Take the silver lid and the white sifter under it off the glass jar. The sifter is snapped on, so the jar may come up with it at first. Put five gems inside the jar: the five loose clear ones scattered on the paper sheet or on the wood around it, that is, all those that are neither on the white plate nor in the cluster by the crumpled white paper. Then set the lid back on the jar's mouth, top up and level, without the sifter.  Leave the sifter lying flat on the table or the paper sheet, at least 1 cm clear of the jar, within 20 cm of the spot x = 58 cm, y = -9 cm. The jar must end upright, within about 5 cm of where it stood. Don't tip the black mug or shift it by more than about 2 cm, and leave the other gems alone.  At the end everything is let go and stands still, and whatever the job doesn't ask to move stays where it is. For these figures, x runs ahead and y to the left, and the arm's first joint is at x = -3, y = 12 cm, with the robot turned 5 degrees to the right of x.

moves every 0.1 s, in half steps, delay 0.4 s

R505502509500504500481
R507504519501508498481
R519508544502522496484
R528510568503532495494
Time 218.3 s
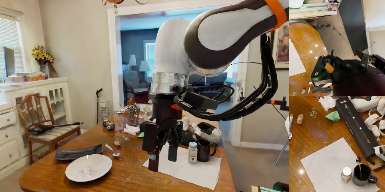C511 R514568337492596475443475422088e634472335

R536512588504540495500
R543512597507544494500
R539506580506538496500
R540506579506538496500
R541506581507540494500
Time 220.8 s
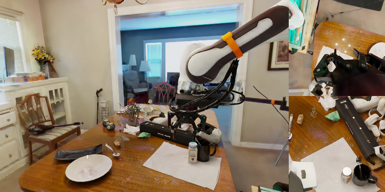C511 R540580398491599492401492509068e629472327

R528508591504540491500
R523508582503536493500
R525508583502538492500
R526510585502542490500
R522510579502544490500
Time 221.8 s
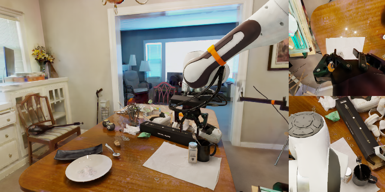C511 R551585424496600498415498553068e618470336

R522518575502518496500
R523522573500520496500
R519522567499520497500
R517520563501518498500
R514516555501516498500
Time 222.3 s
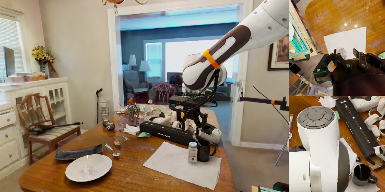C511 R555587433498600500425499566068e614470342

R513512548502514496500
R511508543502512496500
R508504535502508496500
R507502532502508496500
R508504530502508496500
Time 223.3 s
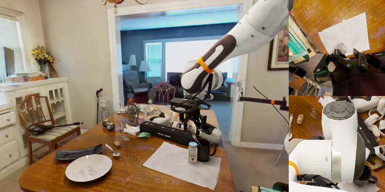C511 R559593445499600499436500577069e609470353

R501496516
R501494516
R502496514
R503496512
R503498508
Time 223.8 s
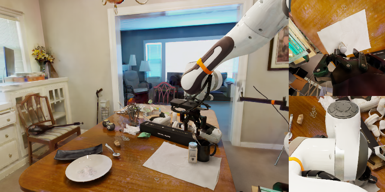C511 R560595447499600499438500578068e608471355

R503500504
hold
hold
hold
hold
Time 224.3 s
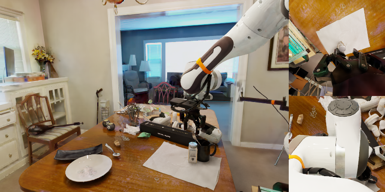C511 R560594449499600500439500579069e608471356

hold
R504508500
R505516503
R513542510
R517558515
R516560518
R513560515
R508554511
R506546507504494502500
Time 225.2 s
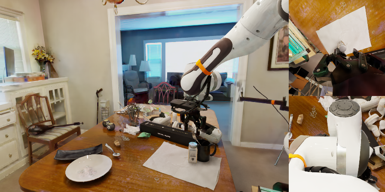C511 R562597450500600499439501579068e607471358

R506538505504494502500
R505530503504494502500
R506526501503496504500
R507524499503496504500
R505524498503496504500
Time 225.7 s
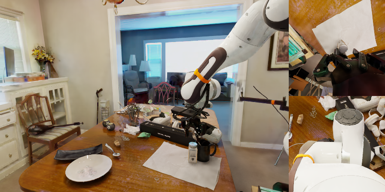C511 R563606452501600499440502580068e605473364

R504524497503494504500
R504520497503494504500
R503514495503494504500
R503508495503494504500
R503504495503494504500
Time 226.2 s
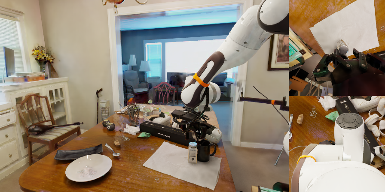C511 R564610453501600499441502580069e603474367

R503504495503494504500
R503504495503494504500
R505502494
R503500495
R502496496
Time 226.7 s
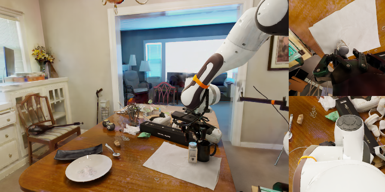C511 R564612453501600499440501580069e603475369

R499494497
R497494496
R497494496
R499496497
R499496497
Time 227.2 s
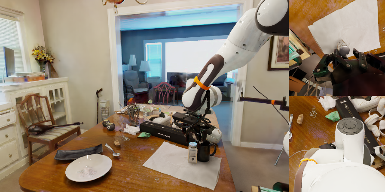C511 R565613453500600500438500579069e603475369

hold
hold
hold
hold
R498502499498500499460
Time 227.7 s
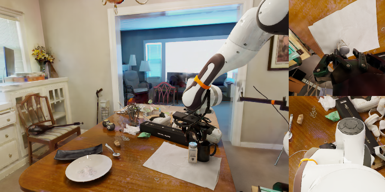C511 R564613453499600500438499579069e603474368

R498502499498500499460
R498502499498500499460
R498502499498500499460
R498502499498500499460
R500502500498500499460
R499490497498500499460
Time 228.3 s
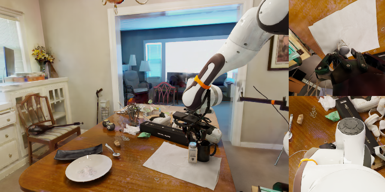C511 R564612453499600500438499579050e603474368

R499478497498500499460
R500460496
R498444499500498500490
R495444496502494501490
R492450494502490501490
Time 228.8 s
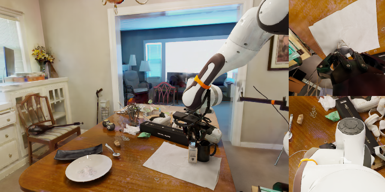C511 R565612452499600500438500579042e604474367

R480466473502484501490
R468482452500478500490
R456498433500474500490
R453510422502470501490
R458530425502468501490
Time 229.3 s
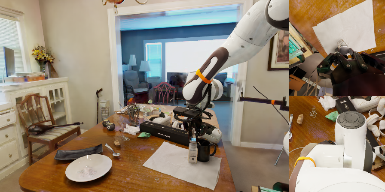C511 R565605451500600499436500577042e605472363

R464548435504466502490
R472566451505466503490
R478580463505466503490
R482576476504472502490
R485586489504472502490
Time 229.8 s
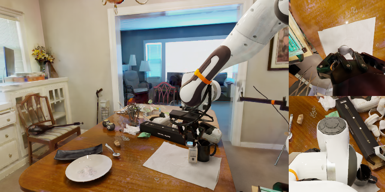C511 R557607440501600498423502564042e605472359

R487588499504472502490
R488586503504472500490
R490564506504480500490
R489556508504482500490
R490546511504482500490
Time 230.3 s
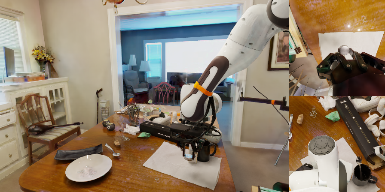C511 R554619432500600498413501549042e602473362

R490542513504484500490
R490534513504488500490
R489530515504492500490
R491528515504494500490
R490522517504494500490
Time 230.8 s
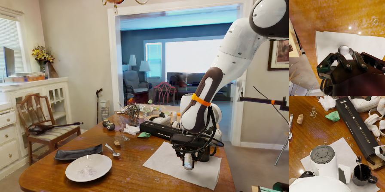C511 R554630431500600498408501539042e597476370

R490522517506494501490
R490524517506496501490
R490520517504496500490
R492516516
R491512518
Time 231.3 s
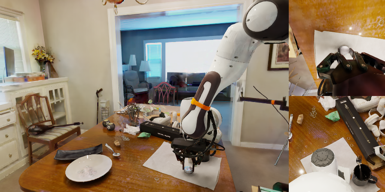C511 R554634430500600498407501536042e595478373

R491512518
R492514516504496500515
R492518516504496500515
R494520513504498502515
R493522510504500502508
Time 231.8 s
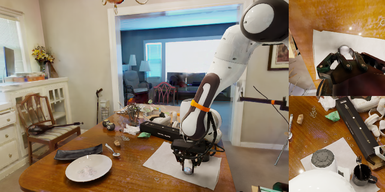C511 R553635430500600498407501536042e594479375

R493516510
R495510511
R495506511
R493504510
R494504508
